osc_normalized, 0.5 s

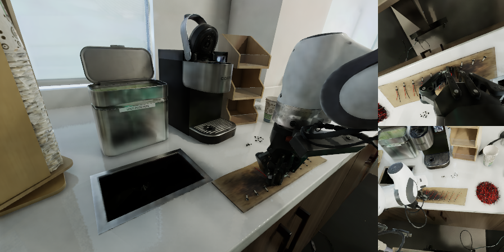R 411 88 19, 0 -1 -100, 40 92 -1, 23. Camera 262 484 331, 74 -53 -42, -56 -83 4

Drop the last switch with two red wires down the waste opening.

[0.005, -0.004, -0.001, -0.002, -0.006, 0.008, 0.99]
